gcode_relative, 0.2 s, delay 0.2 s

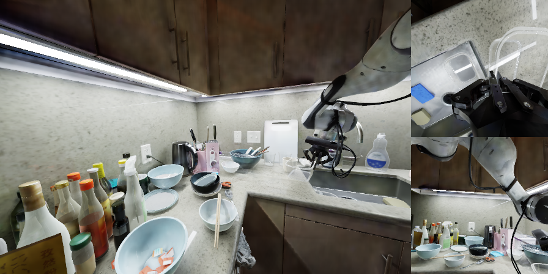R 455 -483 270, 19 1 -98, 98 9 19, 8. Camera 260 403 572, 79 -59 -15, -60 -80 -5

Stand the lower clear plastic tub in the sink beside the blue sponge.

G91 G1 X-20.4 Y-16.1 Z-0.2 A0.0 B-0.3 C1.9 S0.4
